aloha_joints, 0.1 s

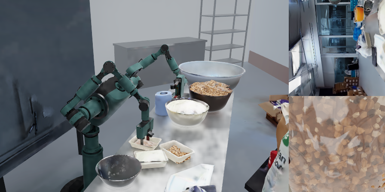R joints 90 116 103 93 17 43 20, 520 -103 28, -1 0 -100, -9 -100 0, 70. L joints 101 -61 -93 -98 -62 -83 57, 624 179 294, 1 -100 1, -1 -1 -100, 86. Base. Camera 1077 -1468 876, -36 87 -34, 92 38 0
[1.770, -1.067, -1.630, -1.719, -1.089, -1.448, 0.996, 1.00, 1.575, 2.032, 1.801, 1.622, 0.288, 0.750, 0.351, 0.81, 0.000, 0.000, 0.000]

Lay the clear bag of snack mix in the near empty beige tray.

[1.770, -1.067, -1.630, -1.719, -1.089, -1.448, 0.996, 1.00, 1.593, 2.026, 1.802, 1.623, 0.284, 0.770, 0.351, 0.79, 0.000, 0.000, 0.000]
